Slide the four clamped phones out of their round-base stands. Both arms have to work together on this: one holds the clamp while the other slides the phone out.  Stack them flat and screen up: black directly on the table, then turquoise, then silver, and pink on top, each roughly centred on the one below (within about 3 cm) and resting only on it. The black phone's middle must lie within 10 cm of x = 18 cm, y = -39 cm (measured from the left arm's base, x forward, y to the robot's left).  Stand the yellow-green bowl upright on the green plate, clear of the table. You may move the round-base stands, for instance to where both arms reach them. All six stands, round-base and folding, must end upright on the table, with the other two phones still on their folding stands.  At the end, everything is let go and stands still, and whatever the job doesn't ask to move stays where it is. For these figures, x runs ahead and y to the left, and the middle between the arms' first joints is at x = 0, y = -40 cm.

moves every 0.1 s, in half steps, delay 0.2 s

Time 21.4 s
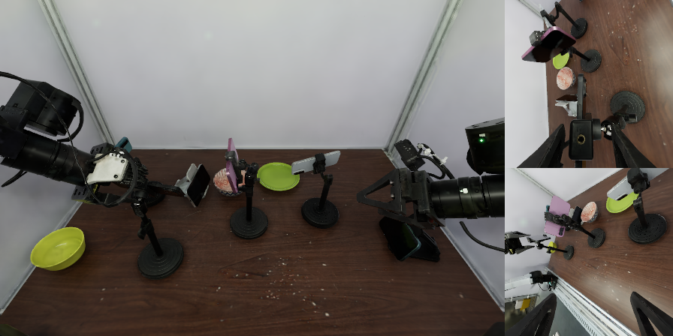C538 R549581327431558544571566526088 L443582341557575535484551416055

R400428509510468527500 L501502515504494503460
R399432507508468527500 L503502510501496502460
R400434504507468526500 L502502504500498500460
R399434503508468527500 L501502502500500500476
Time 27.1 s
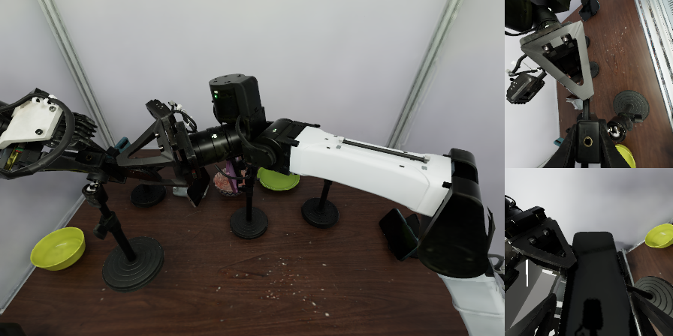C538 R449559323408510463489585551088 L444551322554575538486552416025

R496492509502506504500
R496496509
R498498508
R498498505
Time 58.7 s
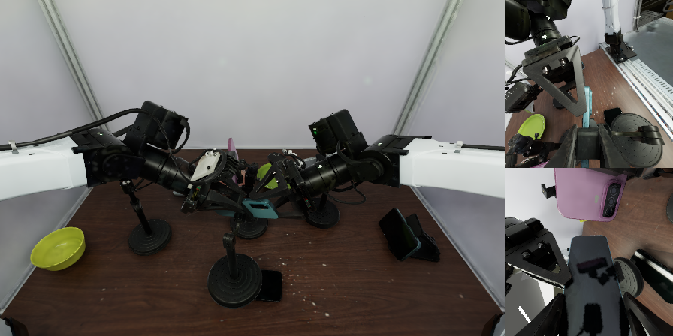C538 R501588331412545488543589516071 L495582330588547490475528407024

R567426439 L477532529496484514490
R579428432496492502490 L471544534494480519490
R589430424494490506490 L467550536492478523490
R582436428494488506490 L465554537492478523490
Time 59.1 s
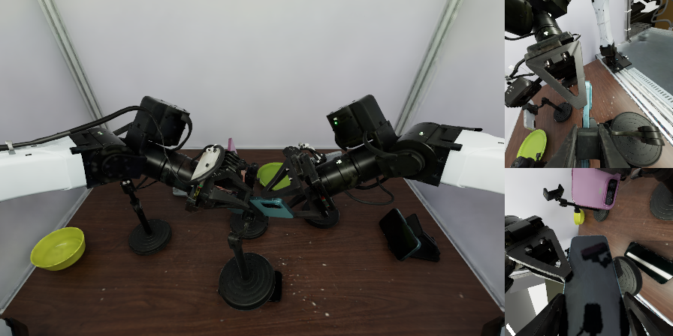C538 R507581326414551496550585515071 L498577326590540486471533410024

R587436425493488508490 L465554537492478523490
R582440428493486508490 L465556537492478523490
R582444428493486508490 L464558538491478525490
R567450434492486507490 L465560537491478525490
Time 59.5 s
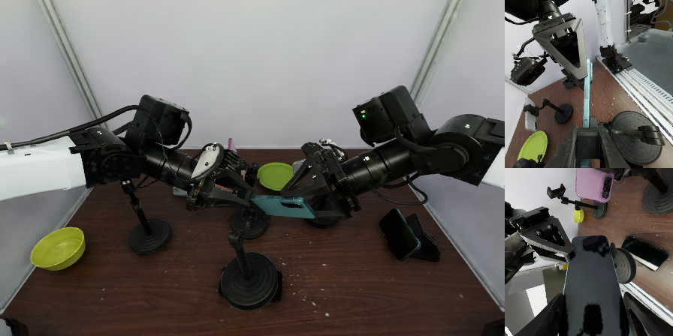C538 R515576322415552497551585515071 L498576326591540486471534410024

R560456435492488507490 L465558535490478524490
R552460440492488507490 L466558534490478524490
R553460442492490507490 L466560534490478524490
R552458440492490507490 L467558532490480524490
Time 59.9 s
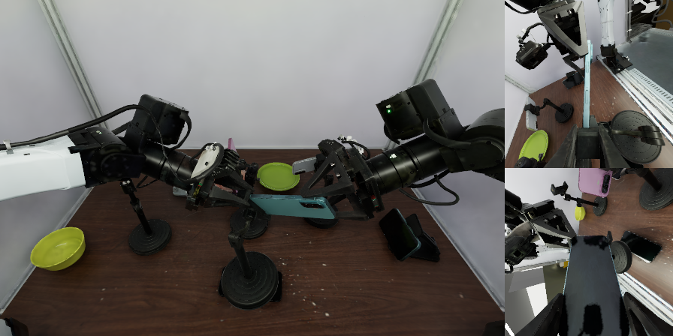C538 R521573319414551497550585517071 L498576327591540486472534410024

R545462444492490507490 L475548525493484517490
R530466463498490508490 L497526490495500507490
R526470477499492507490 L513510470497512499490
R523468480502492508490 L517496468497514495490
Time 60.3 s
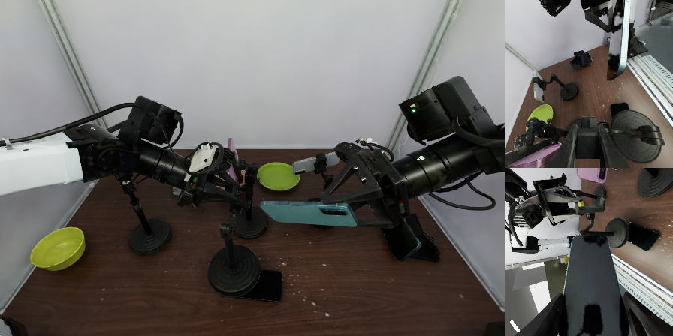C538 R528571313415552493551585514071 L491583336586551500483529406024

R521462480504492511490 L514490476498512492490
R515458481505492513490 L510490485500510491490
R511456483508492514490 L507490492501508493490
R508458485508494514490 L506488494501506493490
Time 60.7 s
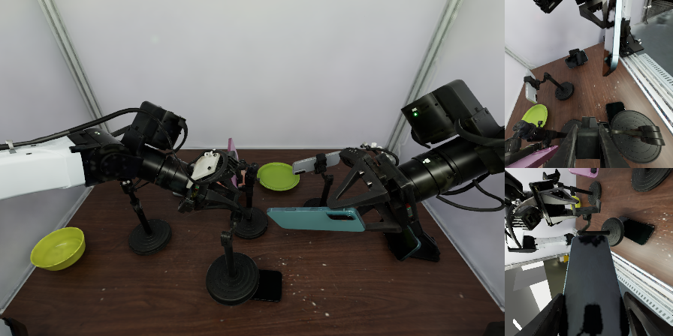C538 R530572312416554492553584511071 L492585333585552497480527406024

R507458487508494514490 L506488499502504495490
R505460488508494514490 L504490500
R506460490507494512490 L504494503
R504464491506494511490 L502496504
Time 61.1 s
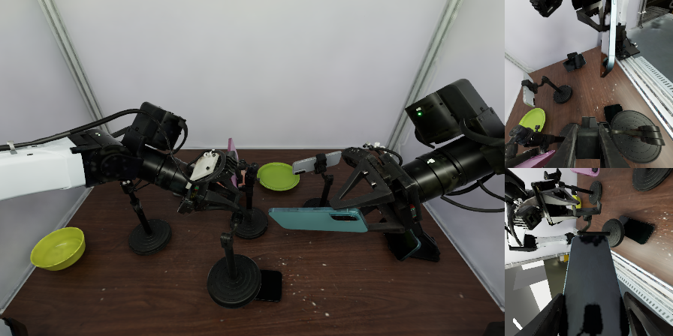C538 R531571311416553492552585512071 L493584332587550494478526406024

R503472494505496509490
R500484496503496505490
R501496497
hold
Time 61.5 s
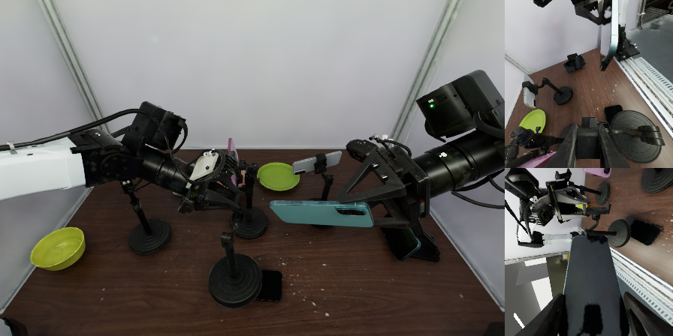C538 R531567310413549491548587515071 L493584332587549494478527406024

R499504503
R499504503
R497504504
R499504503
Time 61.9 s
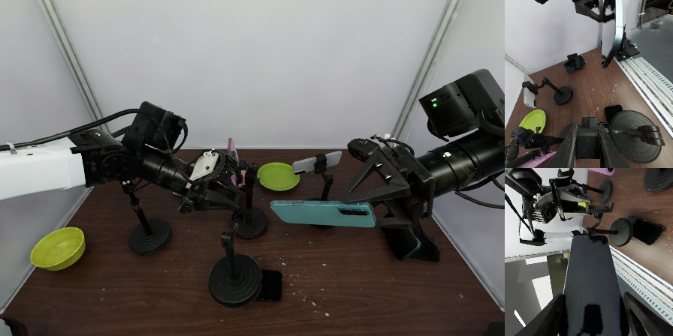C538 R531566309413548490547587516071 L493584332587549494478527406024

R497504504
R499504503
R499504503 L501496502
R499504503
R499502503
R499502503
hold
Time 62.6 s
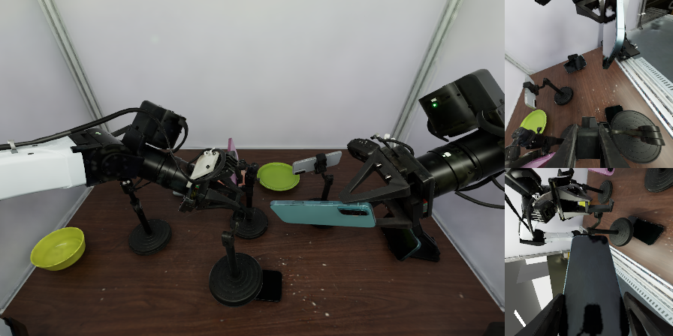C538 R531566309413548490547587516071 L493584332587549494478527406024

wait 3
R491518505509496500490 L471490502501492502490
R484536509519492501490 L442480502499484503490
R478554514528486501490 L417470502499478503490
R480550513525488500490 L423474501499480503490
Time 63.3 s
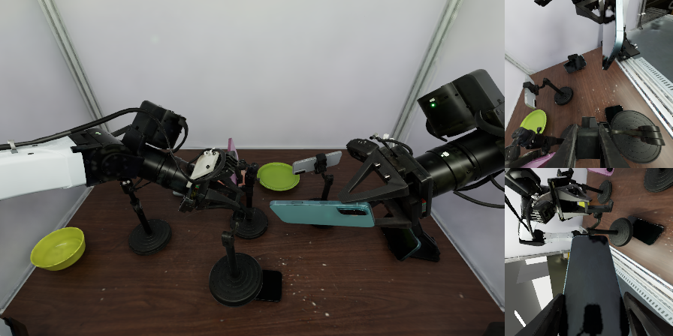C538 R531567310413549490547587516071 L493583332587549494478527406024

R477550512530486502490 L420480507497474504490
R474550514536484503490 L419494514492472507490
R469562514539482501490 L409504525488466511490
R467566515542480502490 L407500542490462510490
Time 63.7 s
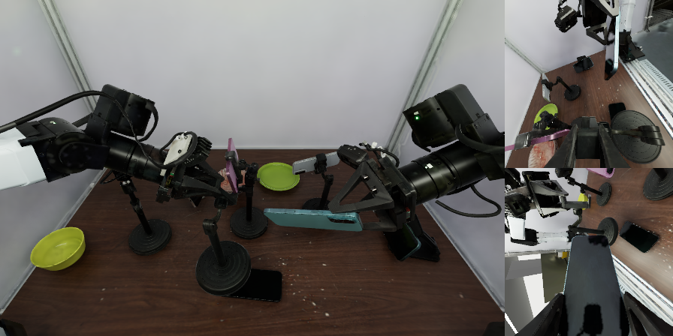C538 R529573311414550491546585527071 L483574333589546503487531406024

R467566518545480503490 L415492549490462507490
R468566520545480503490 L424488557491462505490
R475546516536486503490 L446490543493472504490
R475544516537486505490 L452478549496472502490
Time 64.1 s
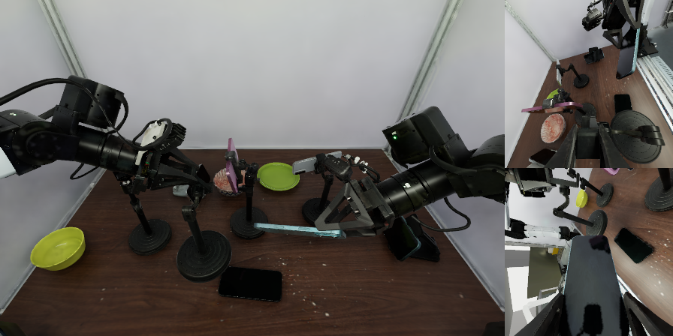C538 R525582313415552491544579543071 L471573340586549515501529404024

R475548516537484505490 L455474559498472501490
R471560514541482505490 L449472573497466499490
R476550511531486503490 L459486563496472502490
R476548511534486504490 L459494568495472503490
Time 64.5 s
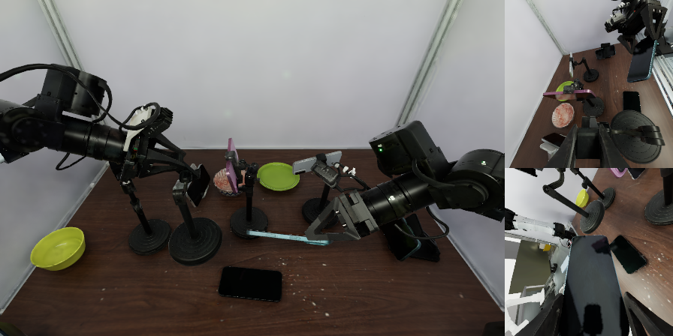C538 R522589314415552492540573556071 L464568347584548525512529405024

R474546514537484505490 L459494570494472501490
R471556514541482505490 L450486584496466500490
R476548511533486502490 L458490569497472499490
R478548510534486504490 L455488568497472499490
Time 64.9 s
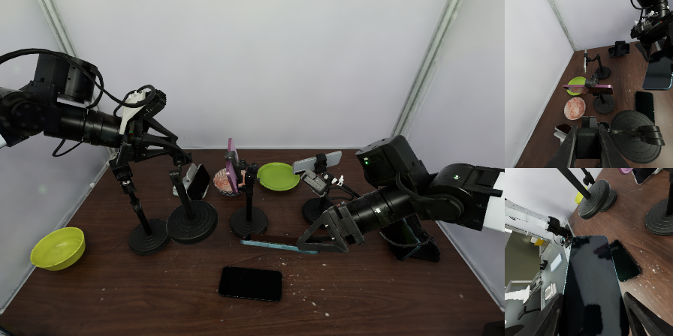C538 R519595316416553493535565567071 L459566357581548534522528407024

R476544511540486506490 L453488569499472498490
R472556511542482507490 L446482584499468498490
R479548507534486504490 L452486567500472500490
R478546510534486504490 L448488567502472499490
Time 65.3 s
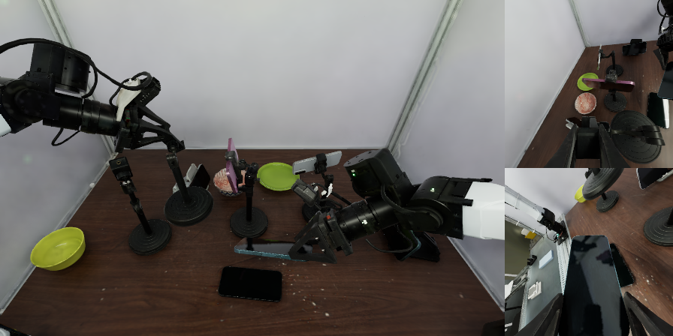C538 R516602317416554494530556577071 L453564366577548542532528409024

R476542511540486506490 L442488566502472499490
R473552508542484507490 L433486577504470498490
R480544504534488504490 L445486566504474498490
R481544506534486504490 L440488565504474498490
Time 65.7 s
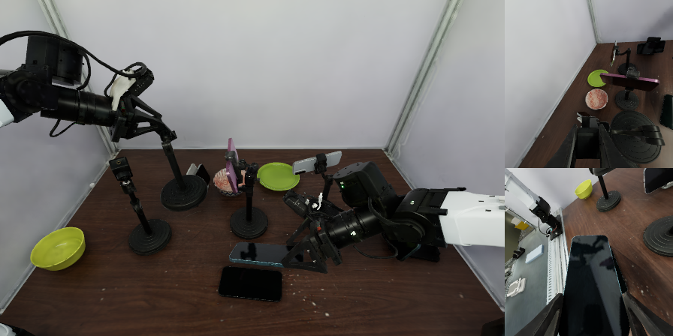C538 R513610318416554495525545586071 L447563375572548550542527413024

R478540510538486507490 L437488564505472497490
R473550510542484507490 L426484572507470496490
R482544505534488504490 L437484559508474498490
R484542504535486506490 L432484560509474500490
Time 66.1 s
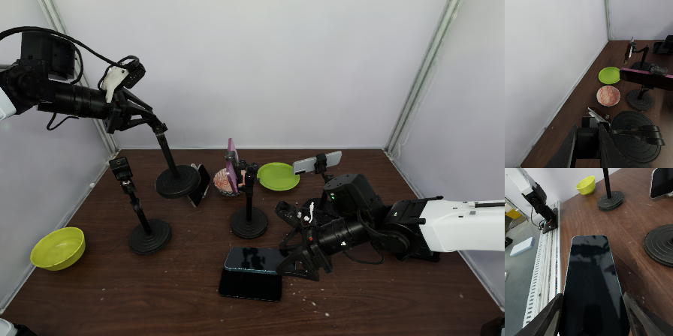C538 R511617319416555497519534592071 L439563383567548556550527418024

R483536507541486508490 L429486557511472499490
R479546507543484508490 L416486564510470497490
R483556502541484505490 L402494562511466499490
R485554501540484506490 L396500559509466500490
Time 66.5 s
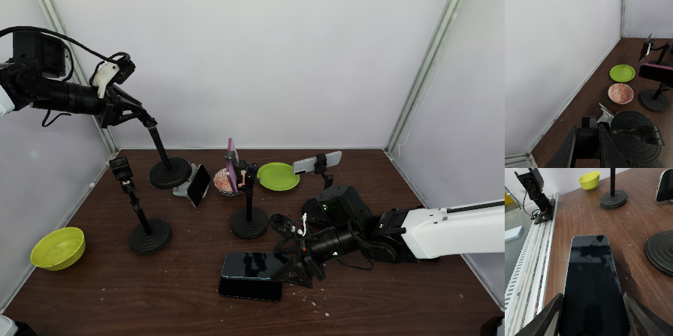C538 R508624320416555498512522597071 L430563390562547563558527423024

R489546504541486508490 L397502549510468501490
R490538503533490510490 L400512538507468501490
R494534501524494507490 L400524529504468503490
R495532498517496507490 L401538524501470502490
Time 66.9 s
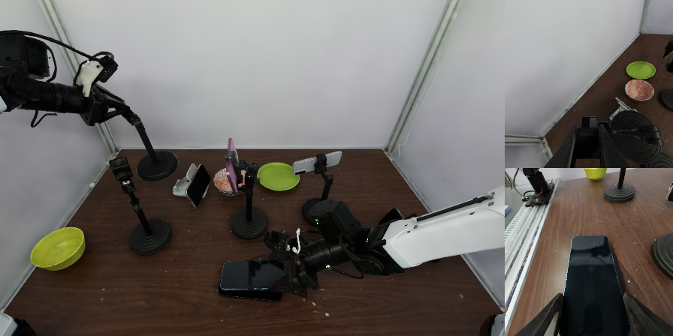C538 R507634320417556499505509599071 L417564397553546571567529432024

R495518498515498506490 L405560518496468502490
R498510496510498506490 L410572515495468503490
R502508492508500502490 L414580513495466503490
R504506491505500502490 L427580512498466501490
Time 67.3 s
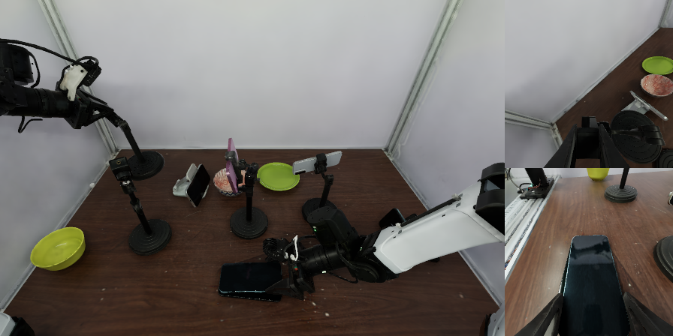C538 R506638321416554501503503600071 L404568399544547577574529440024

R504506491505500502490 L432582514501464502490
R504506491 L439580513504464503490
R505504493 L452546512506470503490
R503504496 L458536511510472501490
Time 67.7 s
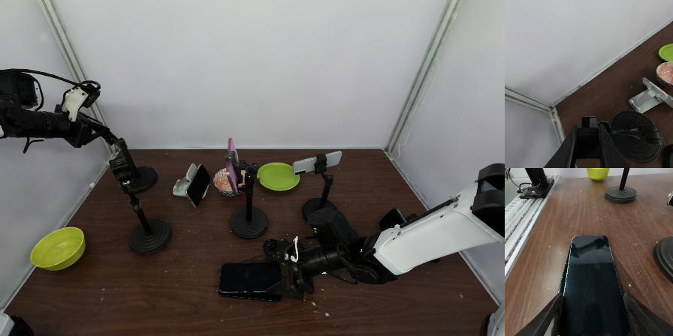C538 R506638321415553502503502600071 L396583399535552578581526447024

R504504498 L464530513512476500490
R502504499 L466540509510476501490
R502504499 L471540505507478501490
R502504499 L473534505507482501490
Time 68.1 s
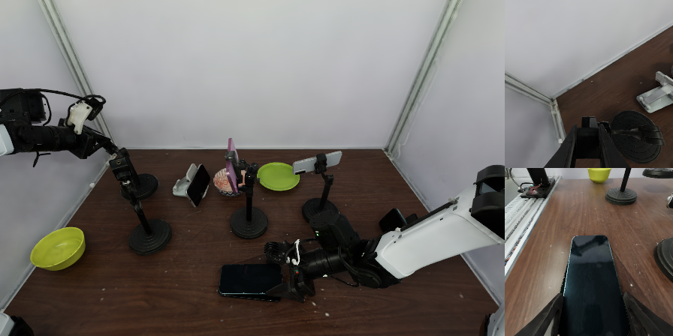C538 R506638321415552503503500600071 L393592400528552580584526453024

R502504499 L477526508508486502490
R502504499 L480522509508488502490
R502504499 L481524506505488502490
L481526503505488502490
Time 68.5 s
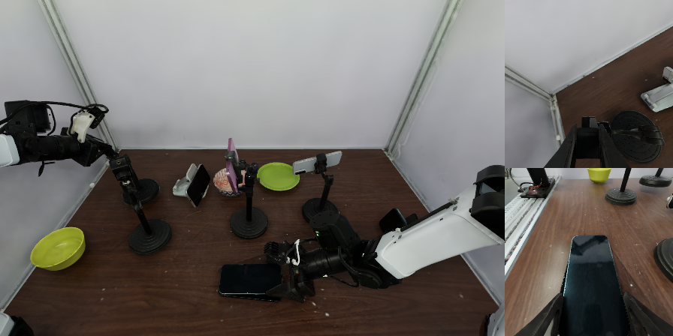C538 R506638321415552503503500600071 L392597400526552582586526456024

R502504499 L483528502505488502490
L483528502505488502490
R502504499 L483522502504490500490
R503504501 L483516502504490500490
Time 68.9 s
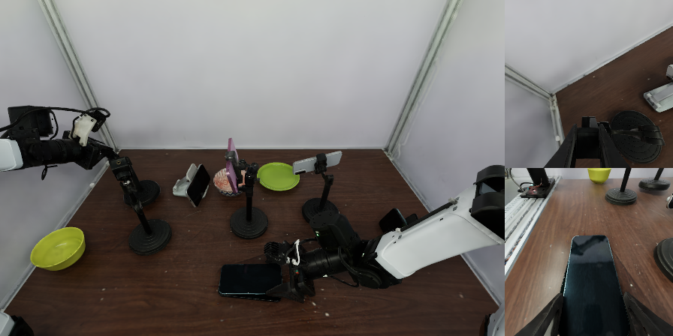C538 R506638321415552503503500600071 L392599400525551582586527457024

R502502499 L483508502504490500490
R502502499 L485508501505490502490
L485508501503490501490
L486510499503490501490
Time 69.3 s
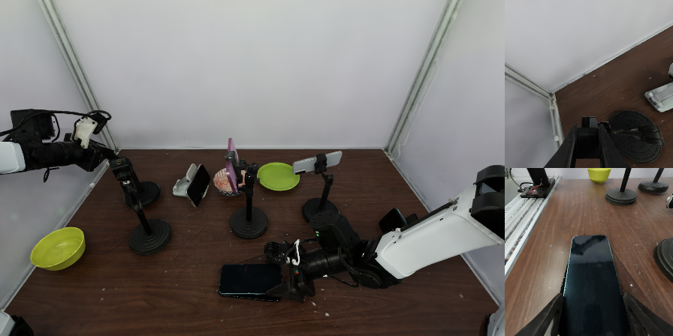C538 R506638321415552503503500600071 L392601400525551582586527457024

L486508499503490501490
L488502500503492501490
L490502499
L492502498
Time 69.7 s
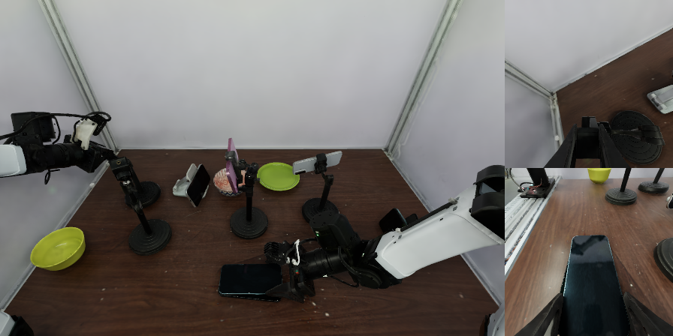C538 R506638321415552503503500600071 L391601401523550584588527460024

L494502497
L496502497
L496502497
L498502496
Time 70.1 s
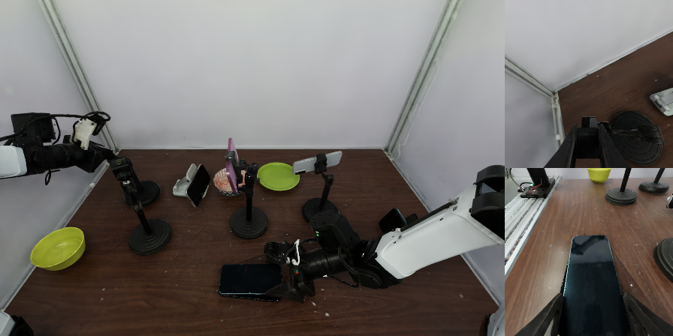C538 R506638321415552503503500600071 L390601401521549584588527462024

L498502496
L498502496
L498502496
L498502496
L500502496
L500502496
L501502497
L501502497
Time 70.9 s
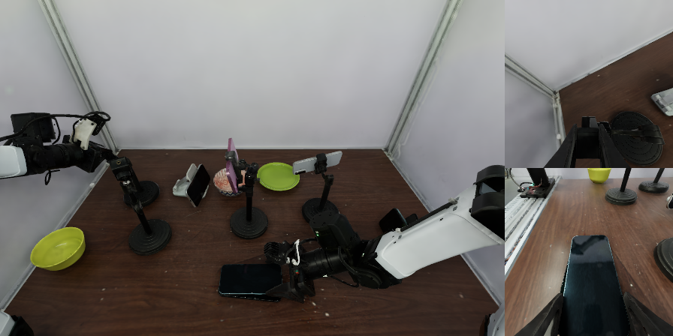C538 R506638321415552503503500600071 L390601401520549585589528463024

L503502496
L501502497
R502502499499500498515 L501502497497502499531
R502502499499500498515 L501502497499502498531
R502502499499500498515 L502502499499502498528
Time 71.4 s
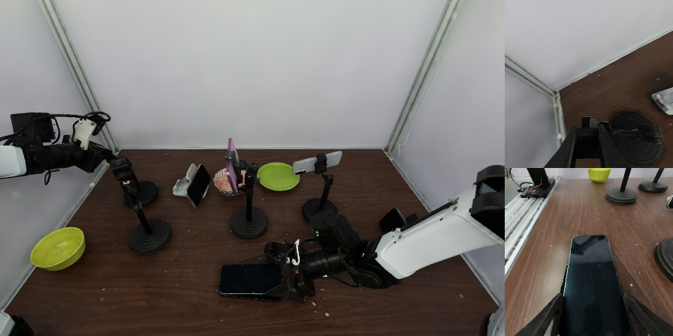C538 R506638320415552503503500600071 L390601401520549585588528462025

R496492502 L504506500
R493488504503498505500 L506510499
R495490503503498505500 L506510499
R495488503503498505500 L506510499
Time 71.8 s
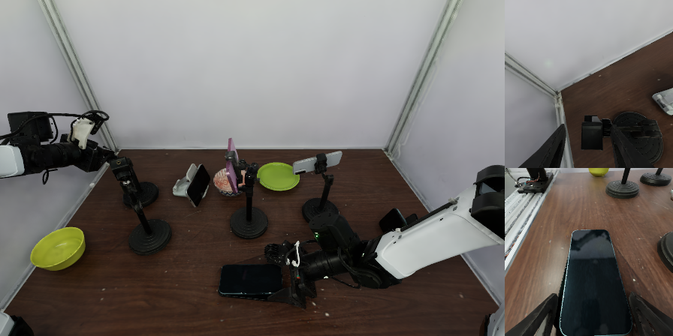C538 R507640320416555502504501600085 L389600400520549585588529463053

R502460504503498505500 L500502484
R511432503503498505500 L494494469
R513422502503498505500 L492490464
R517410507502498504500 L489480454
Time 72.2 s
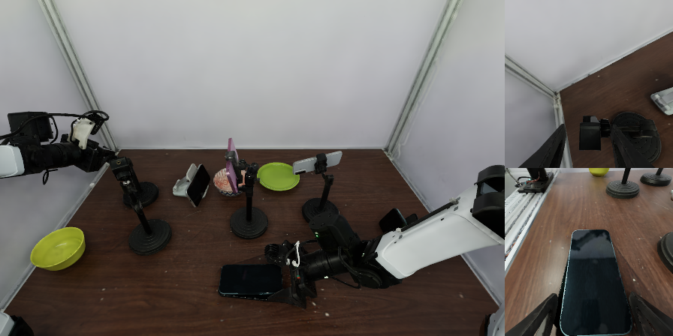C538 R507639320416555502503501600085 L390600400521549585588528462053

R524416514501498497500 L489474451
R526434515499498494500 L491484455
R531438531500496488468 L496494468
R536450542500494484468 L500506484
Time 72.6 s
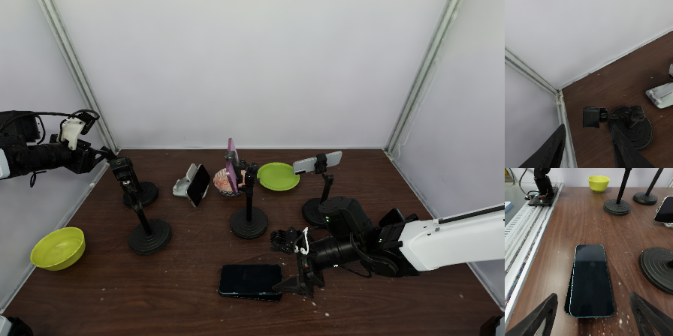C538 R509625321415553504503497600085 L388596394521548585588529462053

R541456555501494481480 L502516492
R544460560503492480500 L501518493
R547464557503490480500 L502516495
R545468558501488481500 L502516495
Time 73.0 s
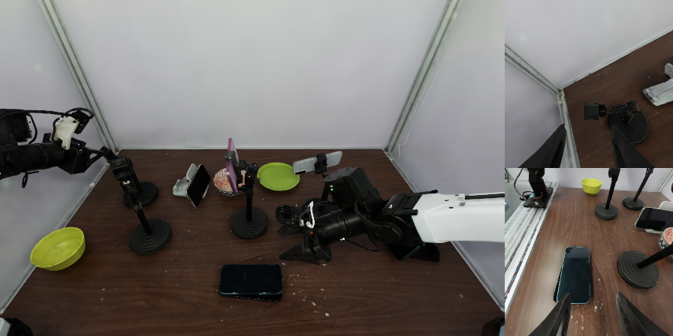C538 R513615329418557506502493600054 L387594392521548585588529462053

R546478559498488480500 L500512496
R548490558496490480500 L499508498
R547490557496490480500
R547486557497490481500
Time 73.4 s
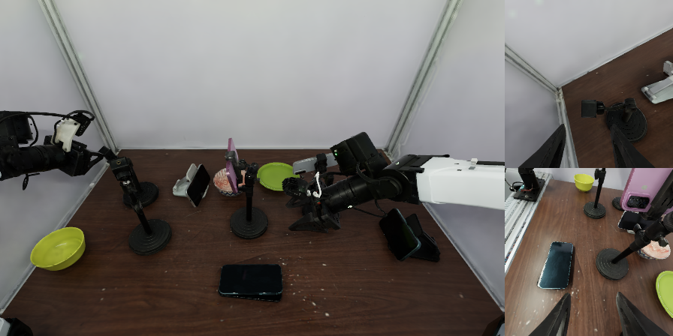C538 R519607342423563508499486599054 L387596391521549584588528462053

R546480559498490483500
R548482558498490483500
R552482558498490483500
R554482557498492483500
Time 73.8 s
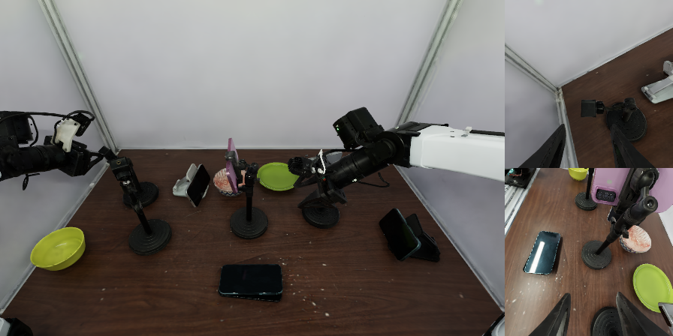C538 R525602353428569509495482598054 L387596391521549584588528461053

R554482557499492482500
R558482553499494482500
R564482552501494481500
R567482548501496481500
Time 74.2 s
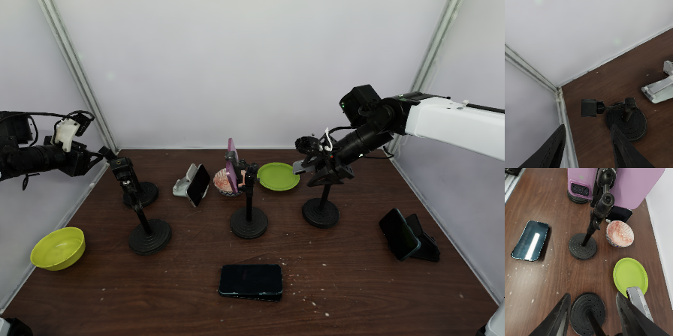C538 R531596365432573510491478597054 L387596391521549584588528462053

R574486548503496480500
R576492548503496480500
R573498542503496480500
R558508528499496485500
